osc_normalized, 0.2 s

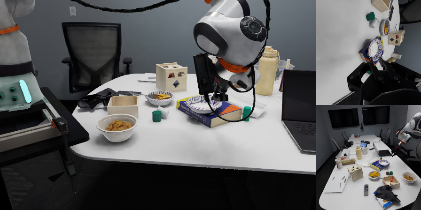R 578 -376 158, 34 60 -73, 37 62 69, 30. Camera -61 -921 449, 54 75 -38, 82 -58 0

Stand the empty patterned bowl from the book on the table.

[0.067, 0.062, -0.155, 0.032, -0.014, 0.003, 0.31]
